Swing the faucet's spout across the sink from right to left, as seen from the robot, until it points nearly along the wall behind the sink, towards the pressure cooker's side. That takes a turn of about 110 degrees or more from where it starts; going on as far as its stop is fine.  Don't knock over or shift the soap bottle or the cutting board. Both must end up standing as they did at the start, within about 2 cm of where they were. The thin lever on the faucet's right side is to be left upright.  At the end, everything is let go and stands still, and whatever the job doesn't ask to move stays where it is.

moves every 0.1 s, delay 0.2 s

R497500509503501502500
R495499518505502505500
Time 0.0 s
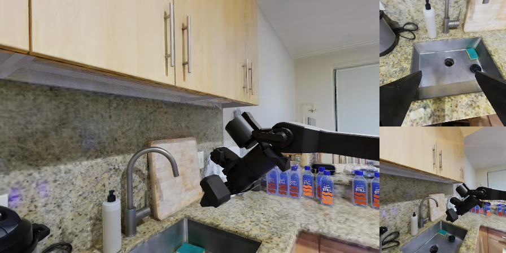C500 R515545379445565552569501572087

R489498539511504510494
R484497555516505513494
R481498566519506515494
R480496569520506516500
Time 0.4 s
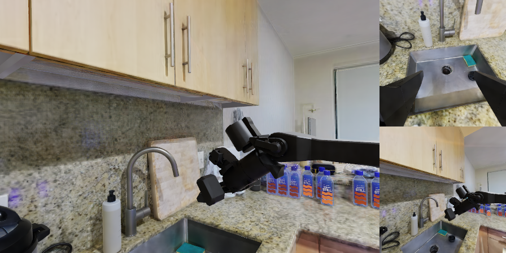C500 R511545393441550563573500568077

R479496569520506516493
R479496568520506517500
R479496567519506516493
R479495567519506516500
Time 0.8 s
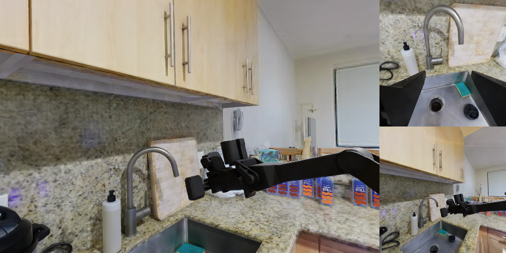C500 R504545418439521576578498563071

R480495561516505513495
R480497554513504511500
R483497542509503508500
R486499534506502505500
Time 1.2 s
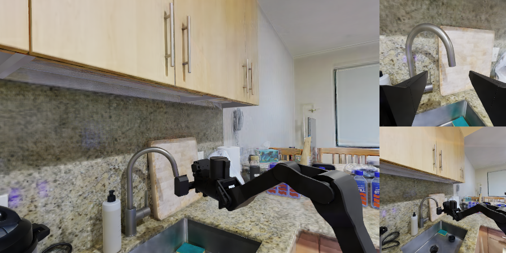C500 R495545444444491582583500556065

R490498521502501502500
R493499513
R497499506
R499500502
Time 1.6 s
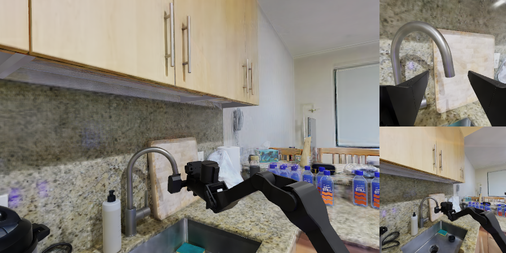C500 R490545456447482583584501554064

hold
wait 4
R497498507
R493498514
R487495522
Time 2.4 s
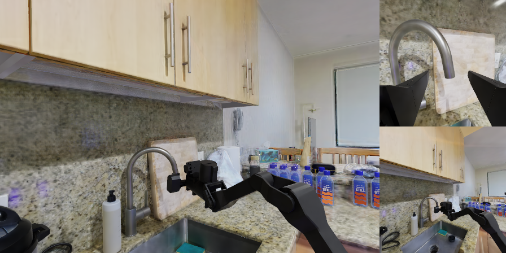C500 R489545458447482583584501554064

R484495527
R487496521
R491497513
R492499504500499500477
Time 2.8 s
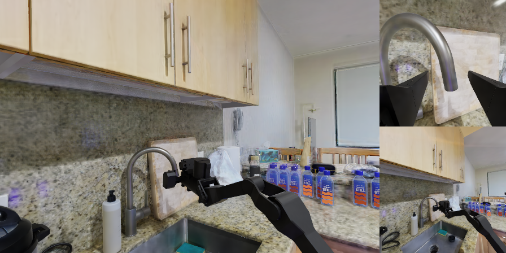C500 R484544467447483583584501554064

R492499499500498500477
R494500492500498500488
R496500486500499500508
R497502473500498500500
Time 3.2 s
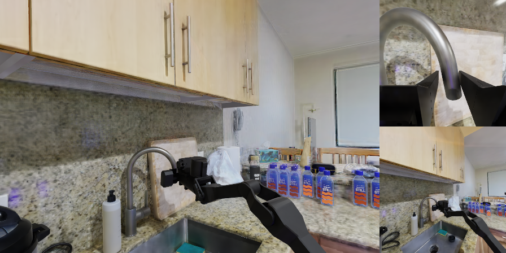C500 R482544468446483583584501555038

R499501463500497500500
R494502453501494500500
R491502450501493500500
R487501450500492500500
